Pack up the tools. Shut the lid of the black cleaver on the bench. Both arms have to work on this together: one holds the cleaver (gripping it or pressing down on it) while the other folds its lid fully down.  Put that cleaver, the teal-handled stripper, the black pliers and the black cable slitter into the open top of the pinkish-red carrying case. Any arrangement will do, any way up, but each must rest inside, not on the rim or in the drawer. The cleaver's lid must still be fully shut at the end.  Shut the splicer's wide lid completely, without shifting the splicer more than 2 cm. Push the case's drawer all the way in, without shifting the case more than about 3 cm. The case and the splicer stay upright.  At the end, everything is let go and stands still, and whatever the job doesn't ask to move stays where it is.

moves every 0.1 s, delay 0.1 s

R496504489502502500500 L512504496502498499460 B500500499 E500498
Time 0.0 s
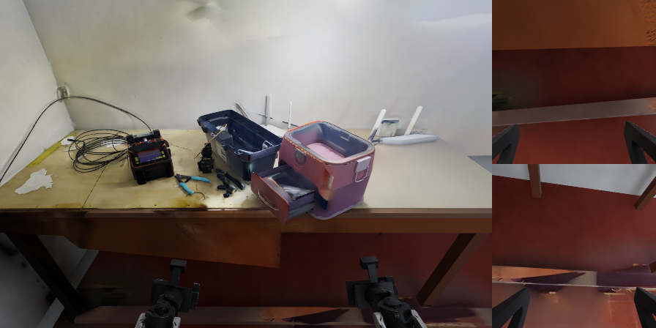C533 R593686362511561578599483500089e583656210 L447687360495561579599514495089e452656208 E500533

R492507477505504501500 L526510492504497498460
R486518456507507502500 L545519485506495497460
R477527442507508503500 L560527478507495495460
R475530434508509503500 L567529476508494494461
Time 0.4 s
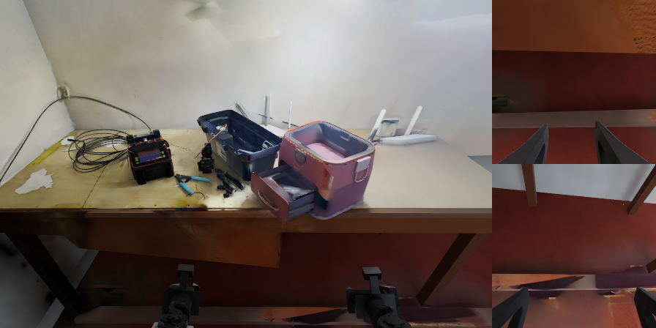C533 R591687354515554583598484492090e578656200 L455689358490554584599514503032e461657204 E500533

R476529432509510503500 L566531475508493494476
R477527432510511503500e472481436 L562528477508493495500e529495481
R484518454506507502500e486486458 L539518485504497497500e502498490
R491511475e495493479 L515510493e483501498
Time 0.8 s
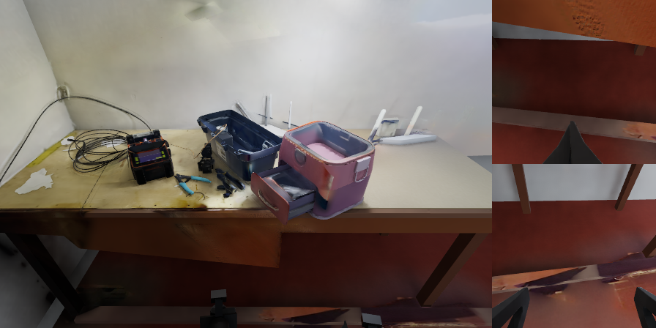C533 R583697331524544587597489479090e566652179 L481699350486545588599506513000e476655196 E500533

R501501494e499498495 L488503500e476503503
R496501481506505501500 L511506496505496500500
R494502481506505501500e494493483 L523506494505498499500e498500500
R494508483e497495487 L526507494e492501501
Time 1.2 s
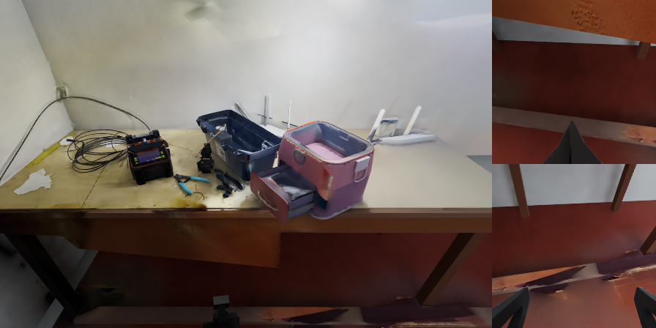C533 R582698326528538588596490474090e565650173 L481700349481540590598507518000e471656195 E500533

R495508492e500498495 L509505497e481502504
R495506479504504501500 L502509495502496500500
R495503481505504501500e496493485 L508506497502497500500e493501504
R495506485e498495489 L516506496e489501505
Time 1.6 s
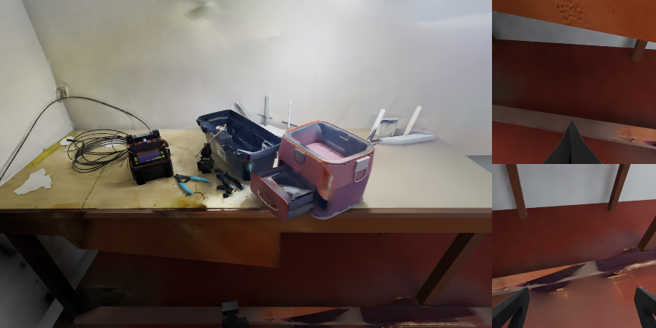C533 R580700320530535589595492471090e564648169 L486703347480539590598505520000e468656196 E500533

R496507493e500498496 L510502498e481501506
R495508478504504502500 L509507496503498500500
R495506480504504502500e497493487 L507505498504498500500e496501505
R496506485500503501500e499495490 L512505497e492501506
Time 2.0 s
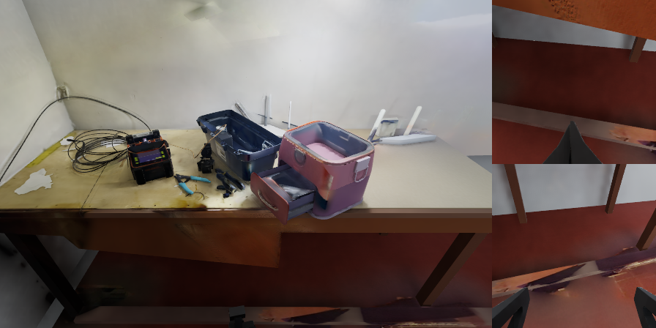C533 R578702315532532589595494468090e563646165 L490704346479537590598503521000e465656197 E500533

R492513477500503501500 L518507494501500498500
R496505484503503501500e500495490 L506506497e494500505
R498501491e502497494 L503503499e488501508
R493508480502503501500 L513504497501500500500
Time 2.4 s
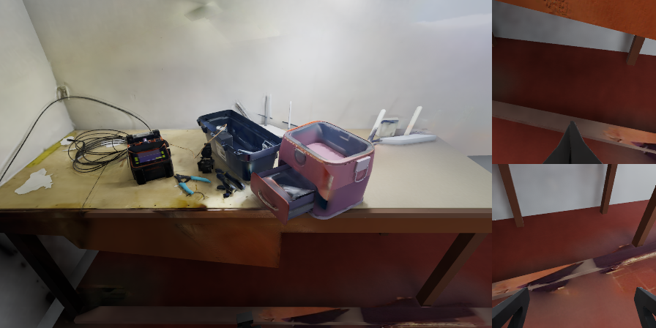C533 R576705309534530589594496465090e562644161 L496706344479536591598501522000e465656199 E500533

R496505484503503501500e501495491 L507504498e497500505
R495510478502503501500e506494489 L510505497501499499500
R494506487e514498494 L508503498e504500500
R501502494e511499497 L503502498e497500503
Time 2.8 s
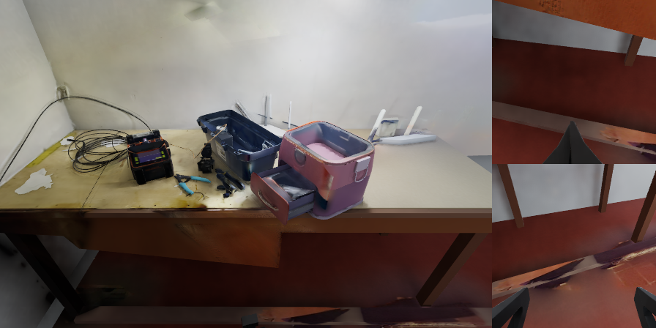C533 R573707303537528589593499462090e563643158 L499707343478534591597501523000e463657201 E500533

R501504489501502500500 L507503497500500499500
R498504486502503501500 L506503498
R498504488e514498496 L503503499e504500499
R497503493e524501500 L501502499e503500499
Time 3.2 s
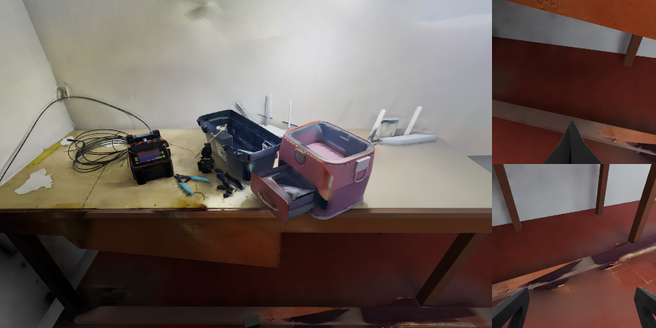C533 R573708300539526588591500460090e566643157 L500708343478534591597500523000e463657201 E500533

R498501496501500500500 L503501498
R508499497 L502501499
R503499500
R499498501
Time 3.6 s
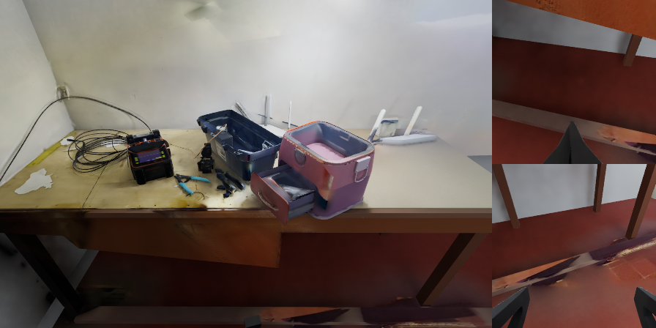C533 R573710297540526588591499459090e571642156 L501708343478534591597500523000e464656201 E500533

R499498501
R499498501
R499498501
hold
R499492500e499493500 L501493500e501493501
R499486500e499486500 L501486500e501486501
R499480500e500480500 L500479500e500480501
R500478500e500478500 L500477500e500478500
R500477500e500477500 L500477500e500477501
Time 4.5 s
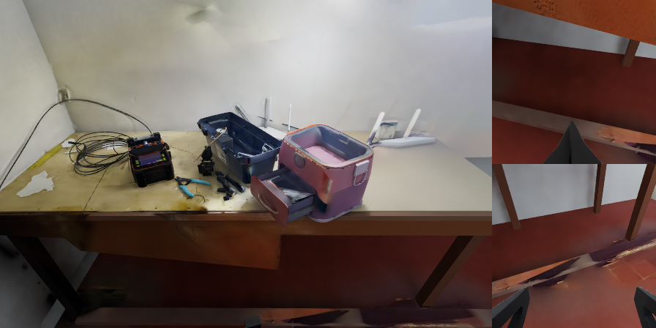C533 R571710298540526588591499459090e569642158 L500708345479535591597500523000e462656203 E500533

R501477500e500477500 L500477500e501477501
R501477500e500477500 L499477501e501477500
R500477500e500477500 L500477500e501477500
R500477500e500477500 L500477500e500477500
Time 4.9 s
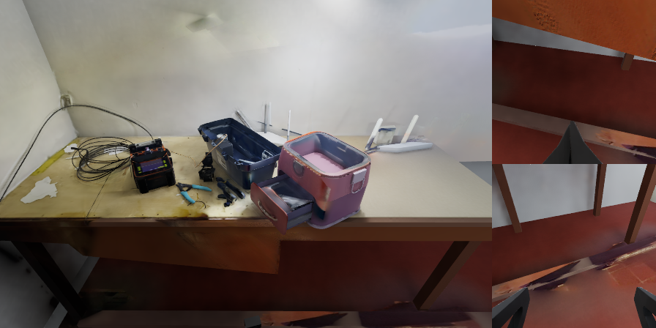C533 R568714300540526588591499459090e565646159 L497712346479535592598500522000e459661205 E500533

R501477500e500477500 L500476500e500477501
R501477500e500477500 L500476500e500477500
R501477500e500478500 L500477500e500477500
R500477500e500478500 L500477500e501478501
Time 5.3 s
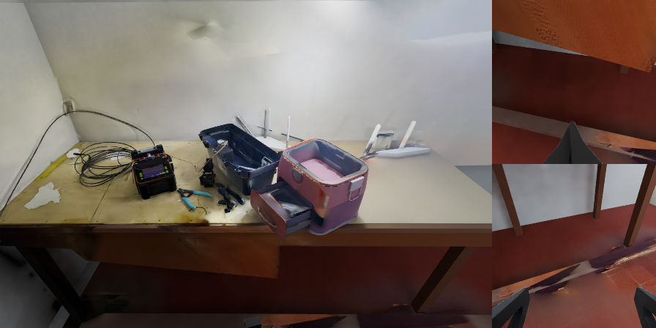C533 R572709296540526588591499459090e570641155 L501707342479535591597500523000e463656201 E500533

R500477500e500478500 L500477500e500477500
R501478500e500477500 L500477500e500477501
R501478500e500477500 L499477500e500477500
R501477500e500477500 L499477500e500477500
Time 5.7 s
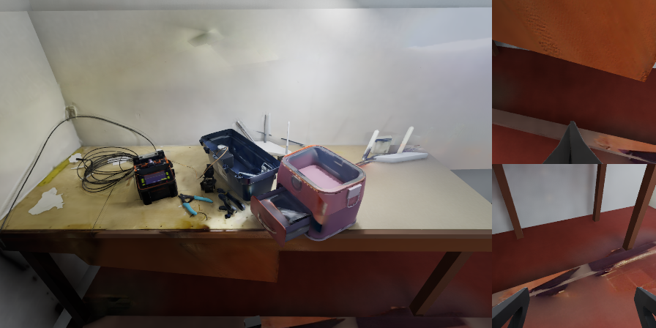C533 R574711295540526588591499458090e571643154 L503709341479535592598500522000e465657200 E500533

R500477500e500477500 L500477500e501477500
R500477500e500477500 L500477500e500477500
R501477500e500477500 L500476500e500477500
R501477500e500477500 L500477500e500477500
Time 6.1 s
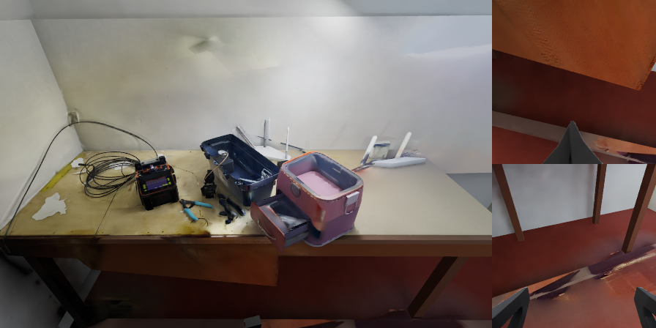C533 R571707297540526588591499458090e568639157 L500705343479535592598500522000e461653202 E500533

R500478500e500478500 L500477500e500478500
R500478500e500478500 L500477500e500478500
R500478500e500477500 L500477500e500477500
R500477500e500477500 L500477500e500477500
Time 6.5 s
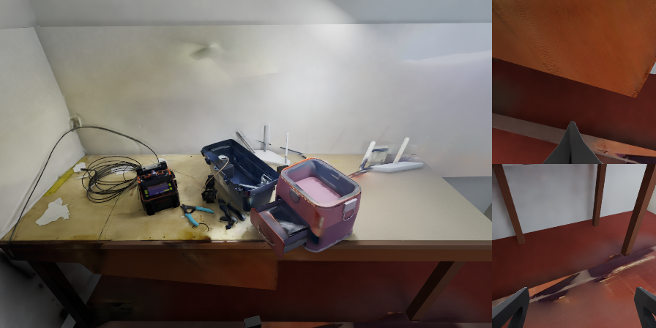C532 R571709298540526588591499458090e568641158 L500707345480535592598500522000e462655204 E500533

R501477500e500477500 L499477500e500477500
R501477500e500477500 L499477500e500477500
R500477500e500477500 L499477500e500477500
R500477500e500477500 L500477500e500477500
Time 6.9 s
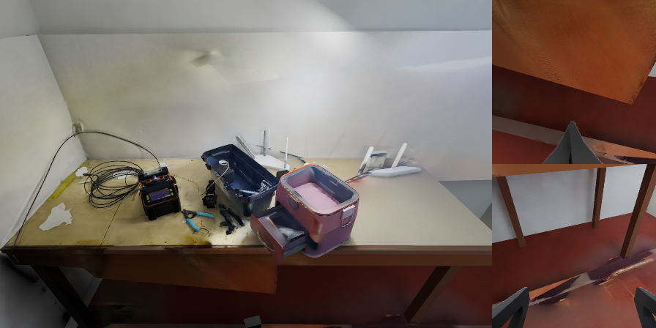C533 R571712295540526588591499458090e567644154 L499710341479535592598500522000e461659200 E500533

R500477500e500477500 L500477500e500477500
R500477500e500477500 L500477500e500477500
R501478500e500477500 L500477500e500477500
R500478500e500477500 L500477500e500477500
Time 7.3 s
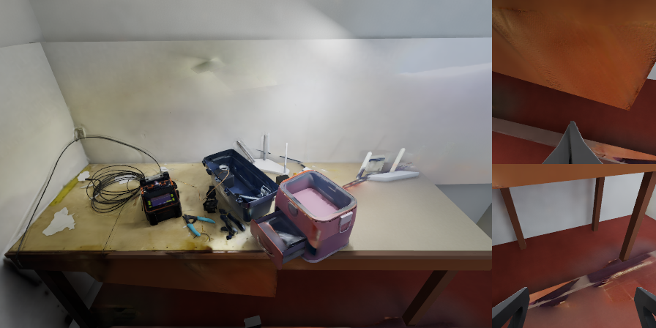C533 R571706300540526588591499459090e568638160 L499704346479535591597500523000e462653205 E500533

R500477500e500477500 L500477500e500477500
R500477501e500477500 L500477500e500477500
R500477501e500477500 L500477500e500477500
R500477500e500477500 L500477500e500477500
